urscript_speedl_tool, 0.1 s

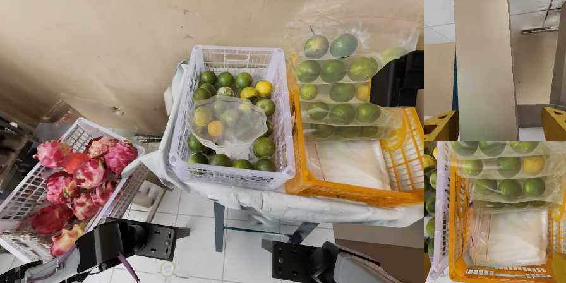R 289 248 184, 4 88 47, 100 1 -10, 93. L -501 891 -26, 28 55 79, -95 4 31, 61. Camera 1238, -6 91 41, 100 7 0

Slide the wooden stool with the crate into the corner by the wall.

speedl(in_tool([0.000, 0.000, 0.000, 0.00, 0.00, 0.00]), a=5) # right
rq_move(0) # right
speedl(in_tool([-0.004, -0.016, 0.010, 0.04, -0.02, -0.03]), a=5) # left
rq_move(86) # left
